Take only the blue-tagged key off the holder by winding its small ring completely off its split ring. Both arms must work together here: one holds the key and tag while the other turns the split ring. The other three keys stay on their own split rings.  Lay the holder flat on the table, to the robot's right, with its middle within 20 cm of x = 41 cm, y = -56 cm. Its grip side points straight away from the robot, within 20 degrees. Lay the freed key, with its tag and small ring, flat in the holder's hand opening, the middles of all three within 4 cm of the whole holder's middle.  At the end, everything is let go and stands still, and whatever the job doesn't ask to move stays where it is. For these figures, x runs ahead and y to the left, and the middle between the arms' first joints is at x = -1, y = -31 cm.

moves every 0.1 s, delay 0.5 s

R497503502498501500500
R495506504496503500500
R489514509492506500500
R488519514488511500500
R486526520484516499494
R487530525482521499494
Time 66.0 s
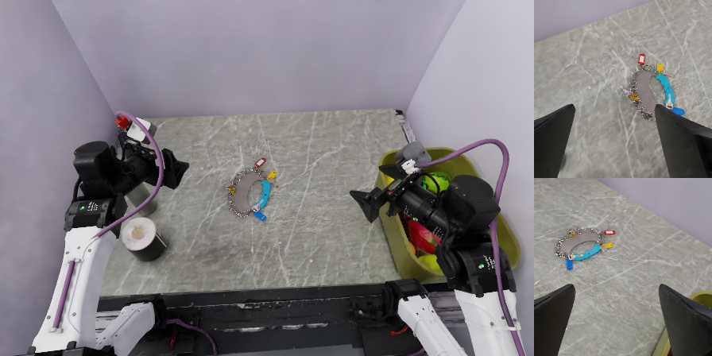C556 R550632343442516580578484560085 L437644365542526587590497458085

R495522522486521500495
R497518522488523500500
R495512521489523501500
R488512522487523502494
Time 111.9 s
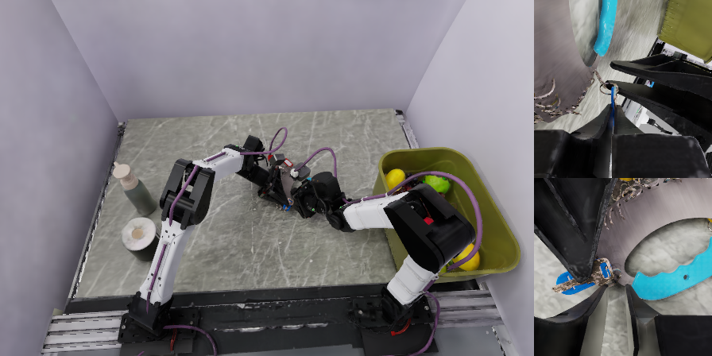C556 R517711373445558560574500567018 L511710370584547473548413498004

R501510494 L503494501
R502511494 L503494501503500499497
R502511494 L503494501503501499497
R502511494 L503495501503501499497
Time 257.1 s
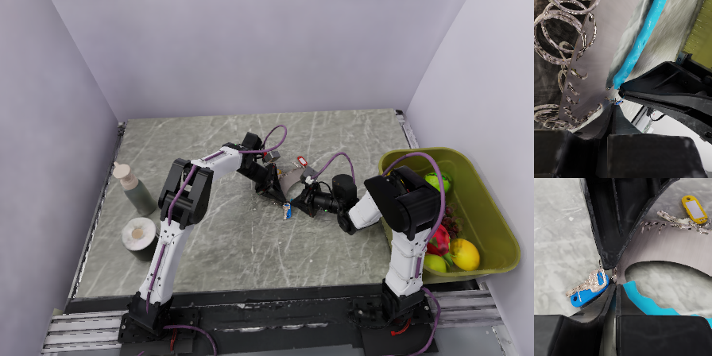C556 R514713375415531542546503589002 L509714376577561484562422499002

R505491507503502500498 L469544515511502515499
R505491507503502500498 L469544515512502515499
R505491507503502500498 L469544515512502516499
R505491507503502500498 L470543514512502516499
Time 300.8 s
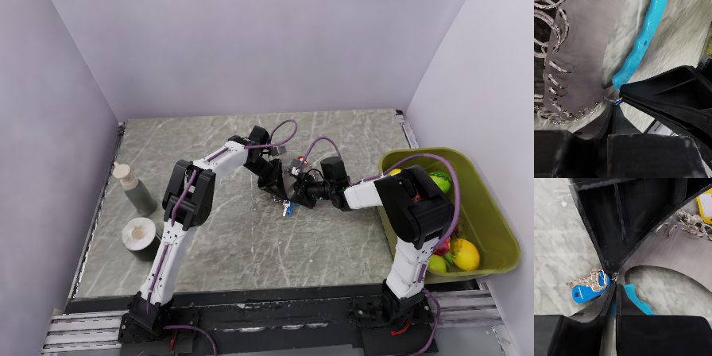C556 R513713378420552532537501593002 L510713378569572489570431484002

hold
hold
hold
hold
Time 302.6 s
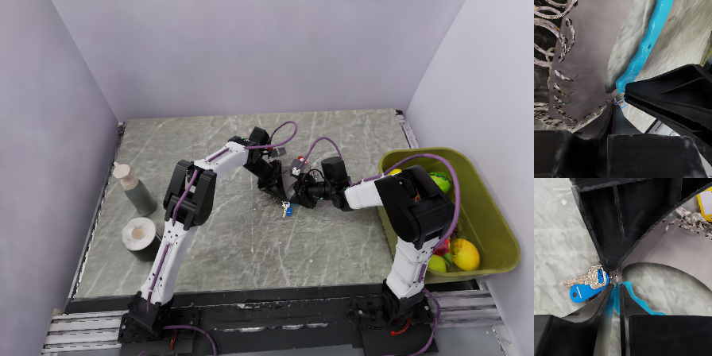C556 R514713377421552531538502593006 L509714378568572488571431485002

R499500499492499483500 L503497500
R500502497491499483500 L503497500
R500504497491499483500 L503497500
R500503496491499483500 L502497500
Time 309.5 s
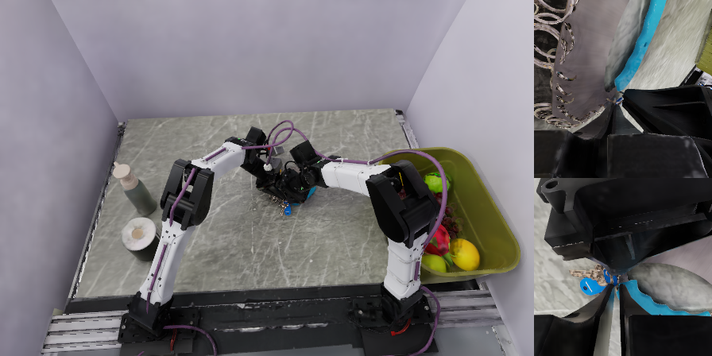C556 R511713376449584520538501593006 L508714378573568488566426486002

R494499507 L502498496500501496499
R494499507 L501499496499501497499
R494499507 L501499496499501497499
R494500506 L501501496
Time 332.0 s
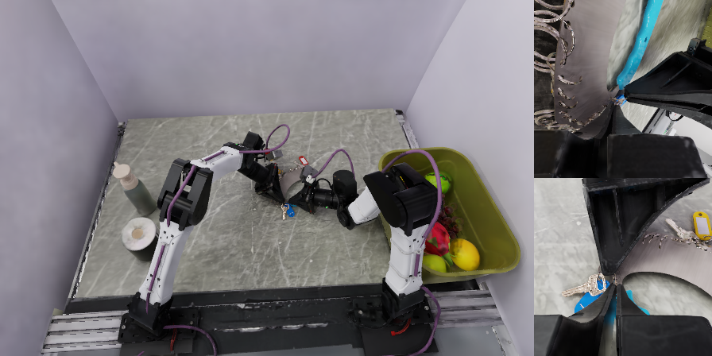C556 R512711376409525534535501594002 L508715376576563487562423485002

R498493501501500503498 L500495503500499496499
R498494501 L500495503500499496499
R498494501 L500494503500499497499
R498494501 L500495503
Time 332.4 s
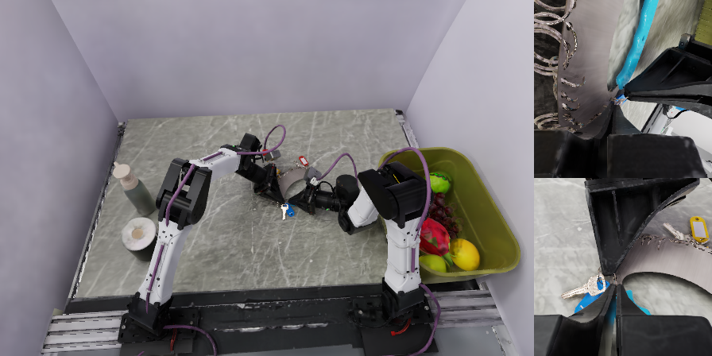C556 R512711376408517535536501593002 L507716376579559486558420486002

R499495501 L500496503
R499496501 L501497502
R499497500 L501497502
R499498500 L501498502
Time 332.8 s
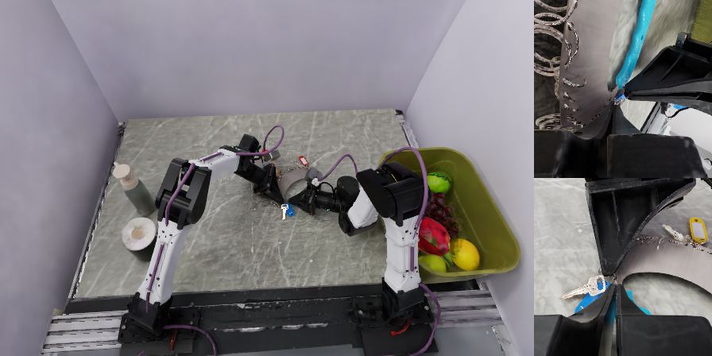C556 R512711376408516536536502593002 L507715376581558486556418486002

R499498500 L500497502
L500497502
L500498502
L500498501
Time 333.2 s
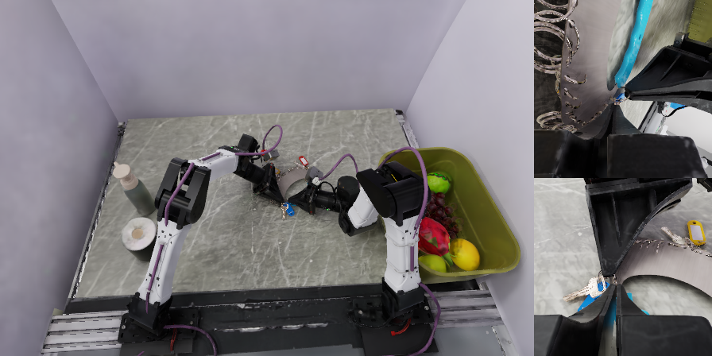C556 R512710376408515536537502593002 L507715376581556486555417487002

L500498501
L500498501
L500498501
L500498501
L500498501
L500498501
L500498501
L500498501
L500498501
L500498501
L500498501
L500498501
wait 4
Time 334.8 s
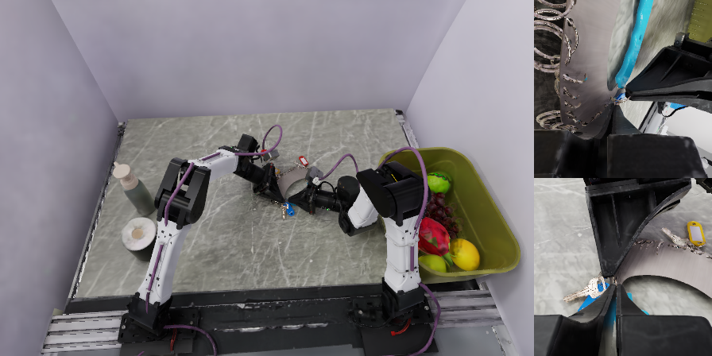C556 R512710376408514536537502593002 L507715376582556486555417487002

R499499500 L500501501500500498499
R499498500 L499500501500500497499
R498497500500500501498 L499500502499500496499
R498496501 L499500502499500494499
R498495501 L498499502499500493499
R497495501 L498499502498501492499
R497494501501500502498 L499498501498501492499
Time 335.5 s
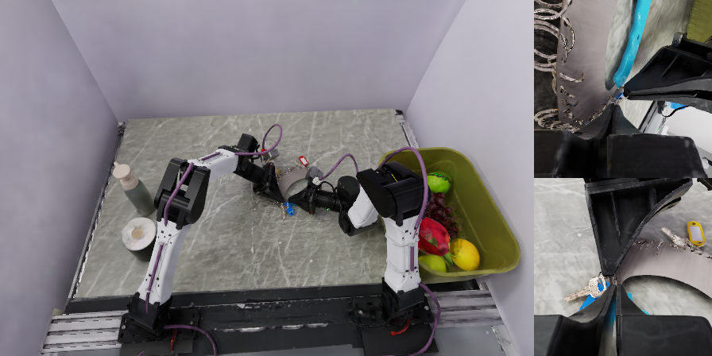C556 R512710376408515536537502593002 L507714376582556487555417486002

R497493501 L498498501497501491499
R497493501 L499500500497501493499
R497495500 L499501500497500494499
R497495500 L499502500497500496499
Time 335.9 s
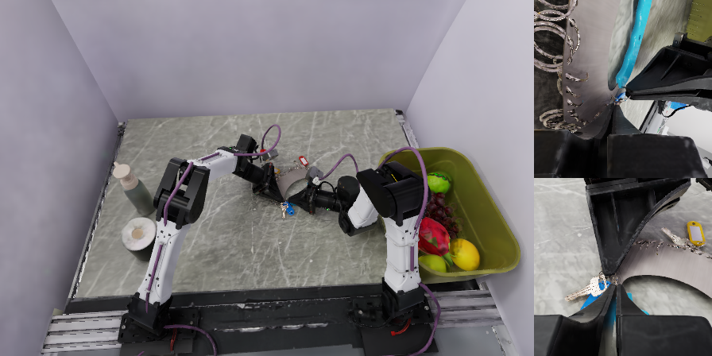C556 R512710376408514536537502593002 L507715377583554487553416486002

R497496500 L500503499497500496499
R497496500 L500503500497500497499
R498496500 L500503499497500497499
R499497500 L500504499498500498499
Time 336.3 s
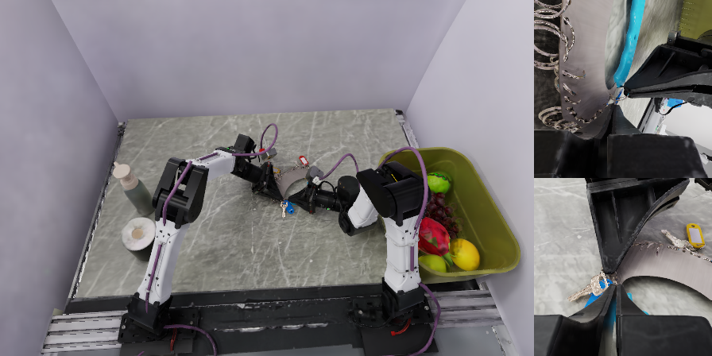C556 R512709377408514536537501593002 L506714377585551487549414486002

R499497500 L500505498
R499498500 L501506498
R500498500 L500506498
R500498501 L500506498
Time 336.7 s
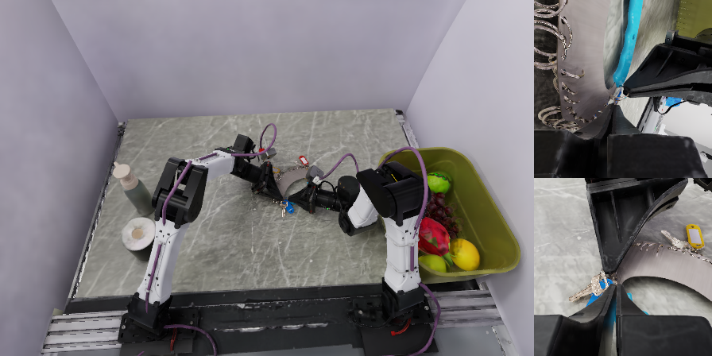C556 R512709377408513537537502593002 L506713378586549487547413486002

R500498501 L500506498
L500505498
L500504498
L500504499
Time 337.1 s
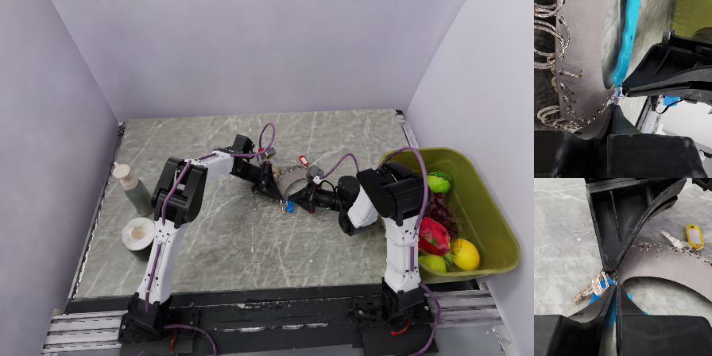C556 R512709377408513537538502593002 L506713378587547487545412487002

R499498500 L500504499
R499498500 L500504499
R500498501 L500504499
R500497501 L500503499
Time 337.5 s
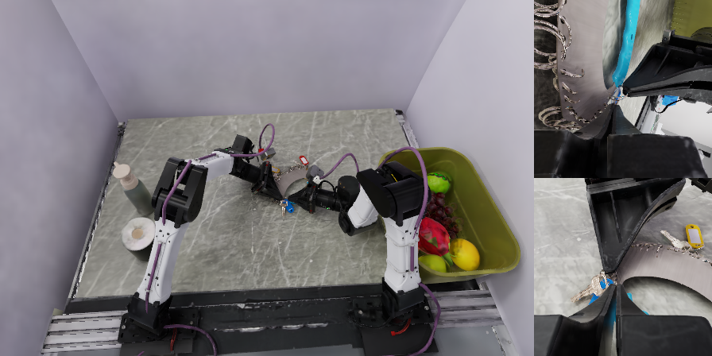C556 R512709377408513537538502593002 L506713378588546487545412487002

R500497501 L500503499
hold
hold
hold
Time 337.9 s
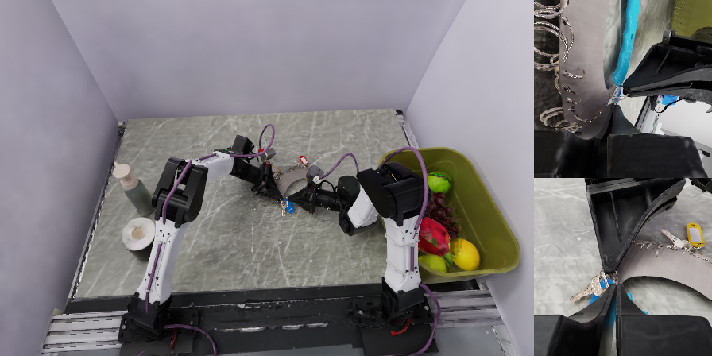C556 R512709377408513537537503593002 L506714377588546486545411487002

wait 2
R500502500 L500503500501500504499
R501504499 L501505500501500506499
R501507499 L501506500502500508499
R502509499 L500508501502499510499
R501510498 L500508501503500509499
R501510498 L500508501503500509499
R501508499502499500514 L500506502503500506499
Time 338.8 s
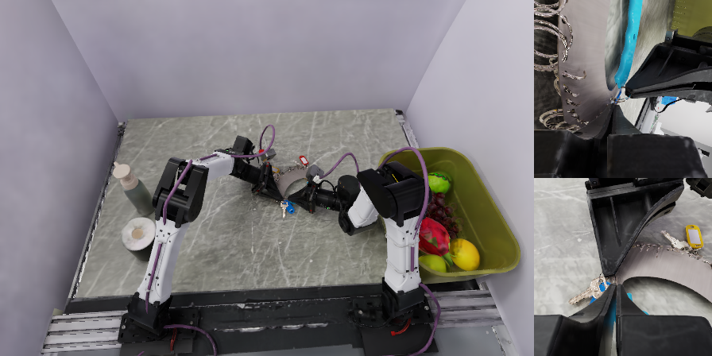C556 R512708377408513537537502593002 L506714377587547486545412488002

R501506499502499500510 L499504503503500504499
R501506499501499500508 L499504503503500503499
R502512497 L500500502
R502516495495500499500
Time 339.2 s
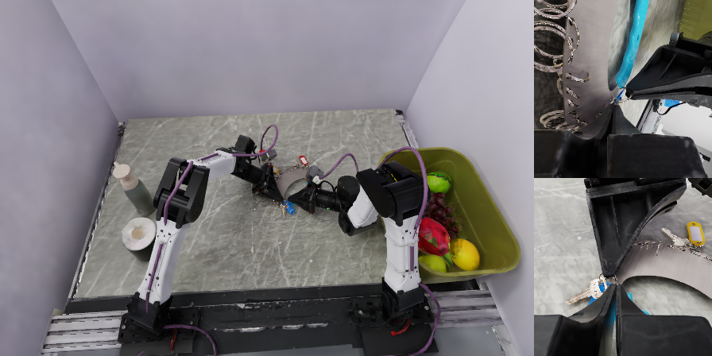C556 R512710377408513537537503593002 L507715377584553486552415488002

R502517496495500498500 L500499502
R503516496495500498500 L500499502
R502512497496501499500 L501500502
R502507498497501499500 L501500502
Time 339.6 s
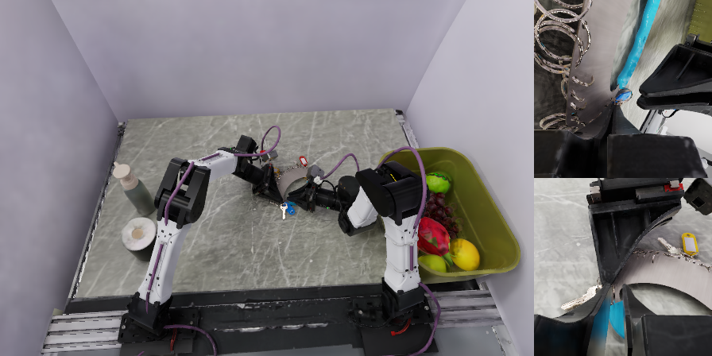C556 R511707377407509537537498593012 L506716377582556487554417487002

R501506498495501492500 L501499502
R500504498492501485500 L501499502500500498499
R498501499490501479500
R498499500490501476500 L501498500499500497499
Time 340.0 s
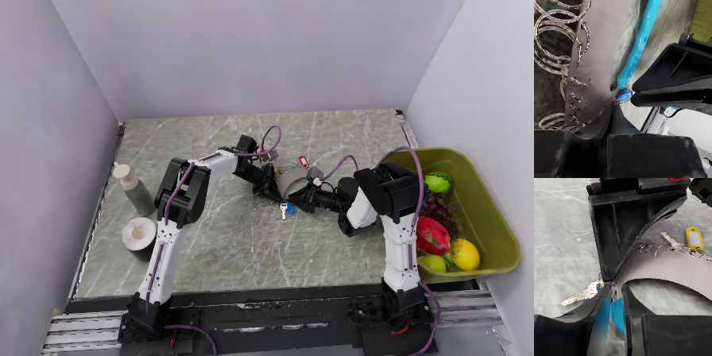C556 R512709377407511536536500593012 L506716377582556487555417487002

R498503497488501474500 L502498500499500496499
R502511492485501472500 L502497500499500496499
R506514490484501471500 L502497500499500496499
R507511489485501471500 L501497499498500496499
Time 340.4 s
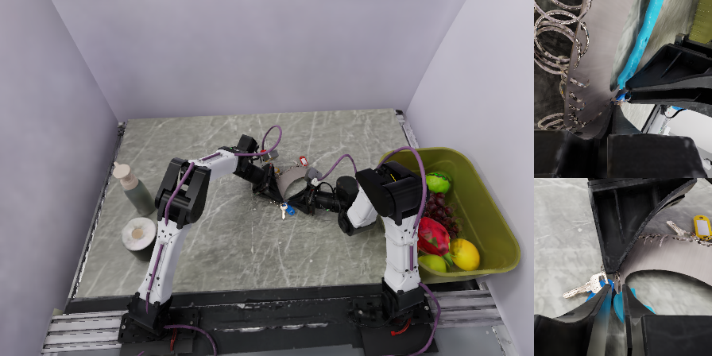C556 R512711377409521536537502593012 L507716377581557487555418486002

R506507490486501471500 L501497498498500496499
R505504489486501471500 L500497498498500496499
R505501490487501471500 L500497498497500496499
R505501490487500471500 L499496497497500496499
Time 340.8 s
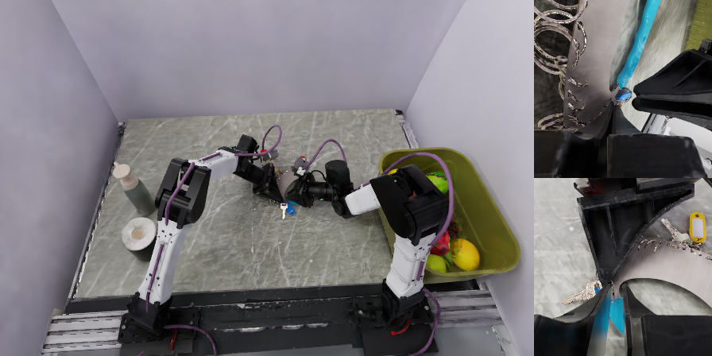C556 R510710379416543533537500593012 L507716377582556487554417485002

R507505489486501471500 L499496498497500496499
R508511487485501470500 L499496498498500496499
R510515484484501469500 L500495498499500497499
R510513484484501469500 L500495499
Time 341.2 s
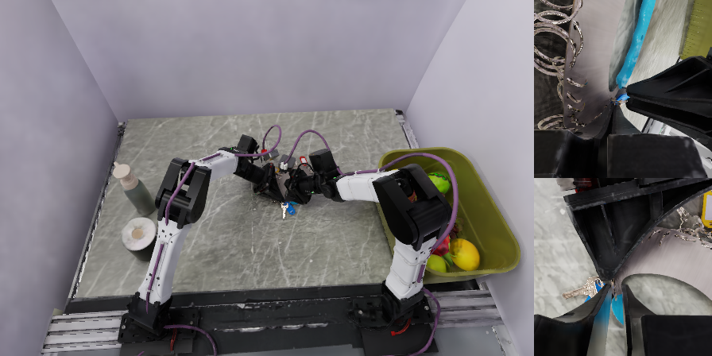C556 R509710379430565528537500593012 L507716377583554487552416485002

R510509485485500469500 L501496499
R511507486485500469500 L501496500
R513505484488501476500 L500496500
R515504483491501483500 L500496500
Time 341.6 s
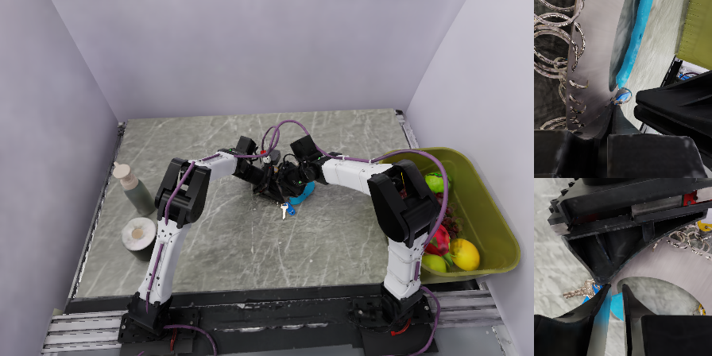C556 R507710381447582522538499593012 L507716377585551486550414487002

R515503480493500489500 L501496500
R509501484495499493500 L502496500
R504500488497499495500 L502496500
R503500490498499496500 L502497500
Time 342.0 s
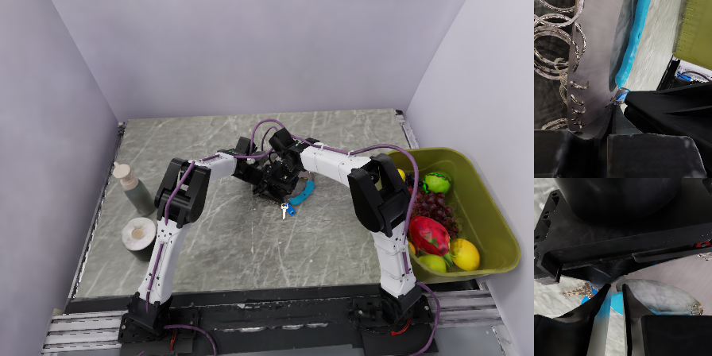C556 R506712382468594514538499593012 L507716377585550486549414488002

R502500492498499497500 L502496500
R501499496 L501497500
L500497501
L500497501
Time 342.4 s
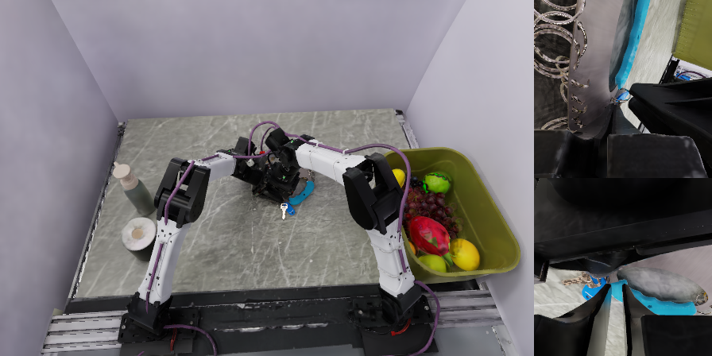C556 R509712379475596510539500592012 L507716377585550486549414488002

R499498502 L500497501
R498498503 L500497501
R498499503 L500497501
R498498503 L500497501
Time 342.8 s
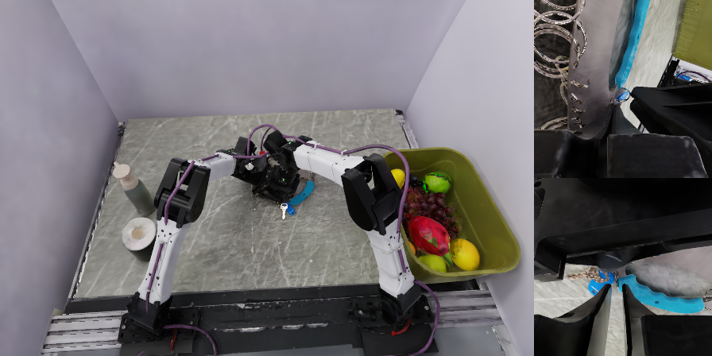C556 R510713377478597508538501593012 L507716377585550486549414488002

R499500501 L500497501
hold
hold
hold
hold
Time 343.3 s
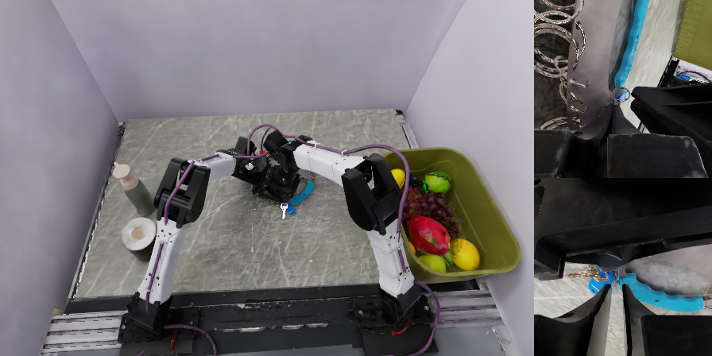C556 R510712377478597508538501593012 L507716377586550486549413488002

hold
hold
L500500500
R500501500 L501499500
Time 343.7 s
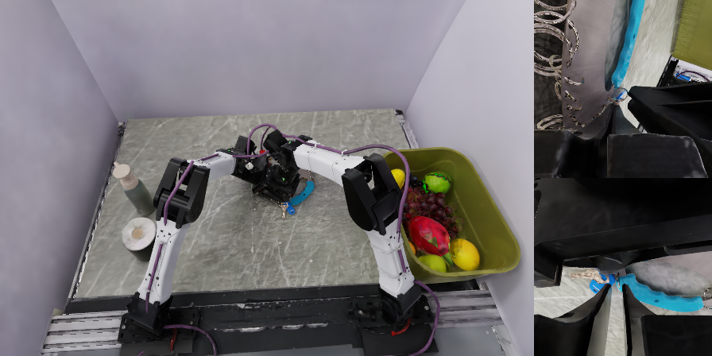C556 R510712377478597509538501593012 L507715377586550487548413487002

R501502500
R501503500 L501498500
R501504500 L500498500
R501505499 L500498500
R501506498 L500498500
R501506498
R502506497
R502506497
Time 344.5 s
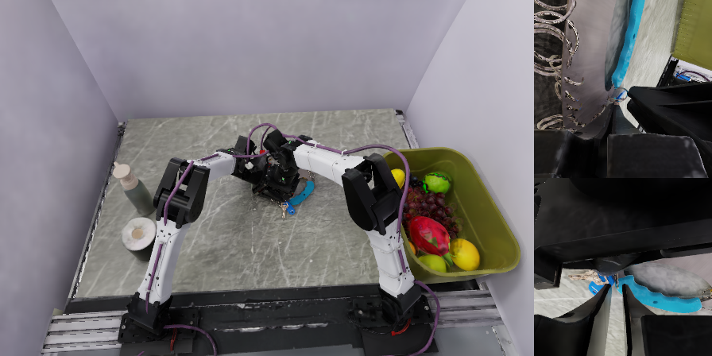C556 R509712378477597509538500593012 L507715377586550487548413487002

R502506496
R502506496
R502506496
R502504497
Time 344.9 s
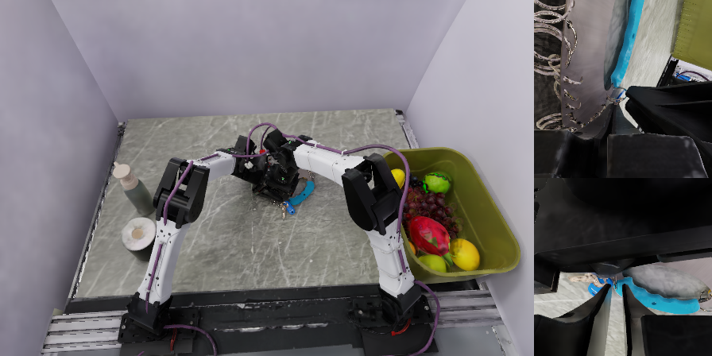C556 R509712378477597510538500593012 L507715377586550487549414487002

R501503498
hold
hold
hold
hold
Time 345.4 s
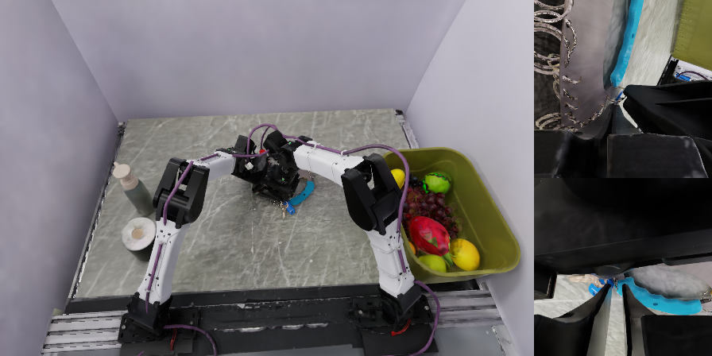C556 R509713377477597509538500593012 L507714377585550487549414487002

R500500500500500500488
R500500500500500500488
R500500500500500500494
hold
hold
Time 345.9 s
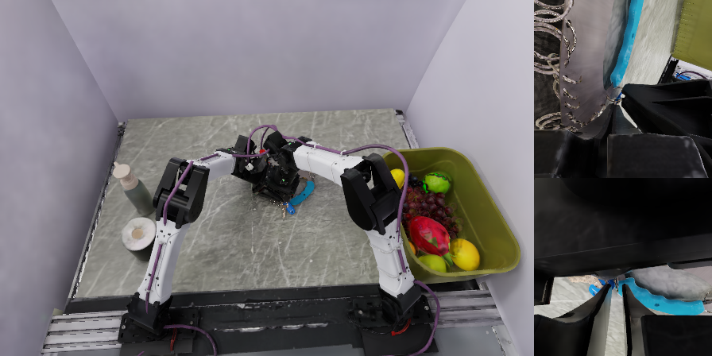C556 R510714377478597509538500593012 L507714377585550487549414487002

hold
hold
hold
R501499500503500506498
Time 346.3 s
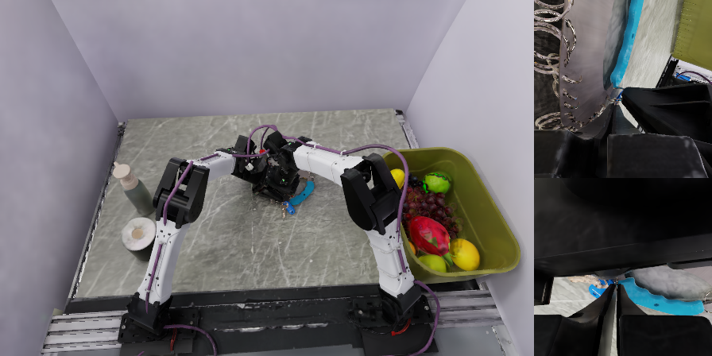C556 R510714377478597509538500593003 L507714377585550487549414487002

R502498499506500512498
R503495499508500518498
R503493500509500521498 L500498501
R501492502509500522498 L500497502
R500491503510500523498 L500497501
R499491504510500523498 L500497501500500500499
R500492503510500523498 L500497501
R499492504511500523498 L500497501
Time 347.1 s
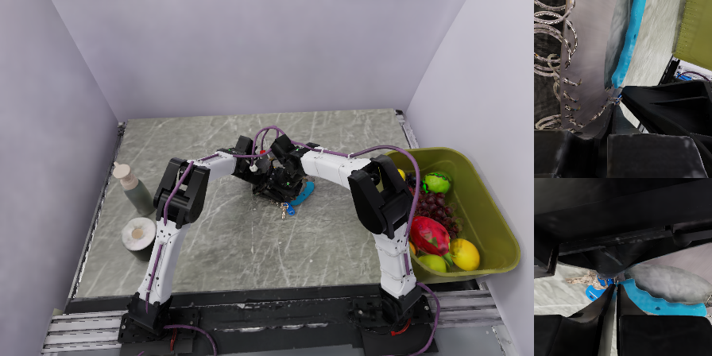C556 R511714376465593514537500593002 L507715376585551486550414487002

R499491504511500523498 L500497501
R499491504511500522498 L500498501
R499491504510501523498 L500498501
R499491504510501523498 L499498501
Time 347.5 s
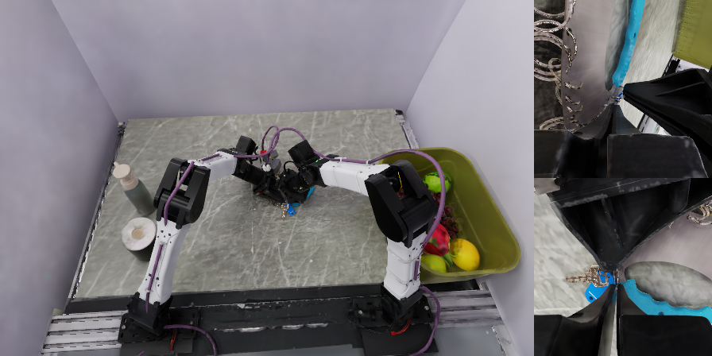C556 R512713375444580521537501593002 L507715376585551486550414487002

R499490504510501523498
R499490503510502523498
R499490504509502523498
R499490506510501524498
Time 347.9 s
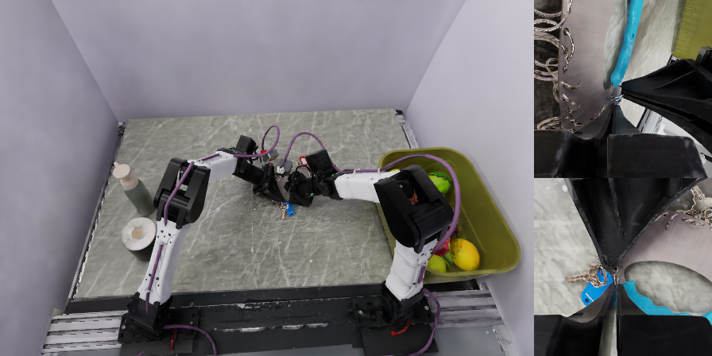C556 R512713375429566527536501593002 L508714376585551486550414487002

R499490506510501525498
R499490505511501525498
R500489505510501524498 L499500501500500501499
R500490504507501518498
